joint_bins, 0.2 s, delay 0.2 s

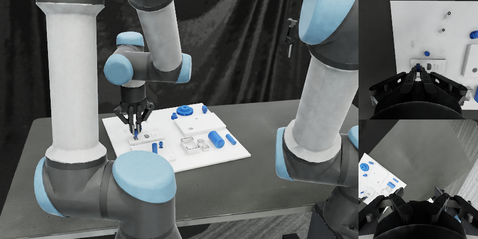R joints -204 -117 117 -89 -90 18, 322 -246 307, -1 0 -100, -67 -74 1, 84. L joints -199 -77 125 -138 -90 -28, 478 223 53, 0 0 -100, 14 -99 0, 9. Camera -603 313 661, 86 -19 -47, -21 -98 0

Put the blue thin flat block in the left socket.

128 128 128 128 128 128 78 128 129 128 127 128 128 0
